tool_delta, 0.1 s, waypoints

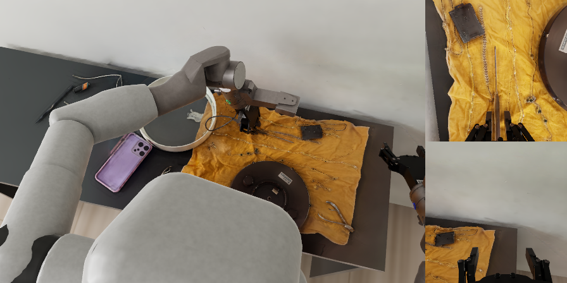R 427 844 310, 7 57 82, 100 0 -9, 70. L 116 993 428, 35 93 -12, -32 0 -95, 17. Camera 1023, 0 93 36, 100 0 0

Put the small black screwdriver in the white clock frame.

R500500500 L497499508499500501499
